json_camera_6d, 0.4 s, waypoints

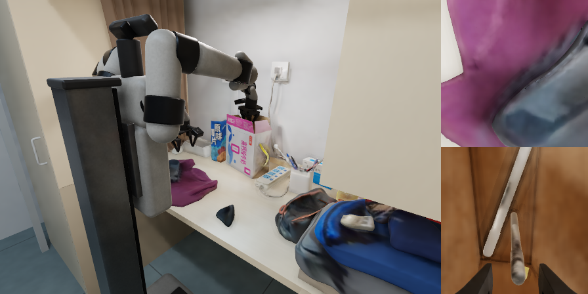R 139 -112 1144, -5 87 49, 85 -21 47, 26. L -167 0 1096, 1 93 37, -65 29 -71, 89. Camera 526, 0 -94 -34
{"right": {"position": [0.139, -0.112, 1.144], "rotation": [-0.517, -0.440, 0.734, 0.854, -0.215, 0.473], "gripper": 0.026}, "left": {"position": [-0.167, 0.000, 1.096], "rotation": [0.764, 0.229, -0.603, -0.645, 0.285, -0.709], "gripper": 0.089}}

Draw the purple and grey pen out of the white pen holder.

{"right": {"position": [0.160, -0.200, 1.083], "rotation": [-0.520, -0.452, 0.725, 0.853, -0.219, 0.475], "gripper": 0.025}, "left": {"position": [-0.167, 0.000, 1.096], "rotation": [0.764, 0.229, -0.603, -0.645, 0.285, -0.709], "gripper": 0.089}}
